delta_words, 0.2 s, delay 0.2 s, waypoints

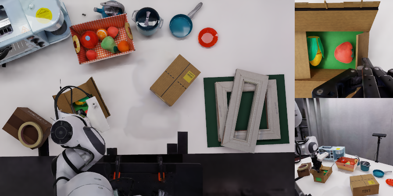R -231 1045 -48, 2 100 4, 44 3 -90, 0. Camera 1165, 2 100 6, 100 -2 0

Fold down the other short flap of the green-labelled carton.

R left 17 down 42 away 24 tipnear 2 tipleft 1 close 1
